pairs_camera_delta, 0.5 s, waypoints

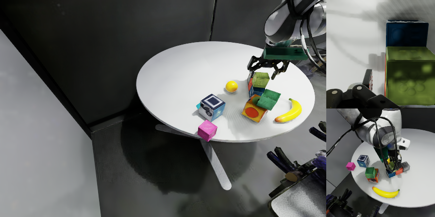R 471 -145 696, 8 70 71, -96 -14 25, 88. Camera 524, -8 -70 -71

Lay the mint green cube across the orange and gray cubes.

position x=-8 y=-20 z=-39 rotation rx=+0.5 ry=+1.5 rz=+1.1 grip=+1
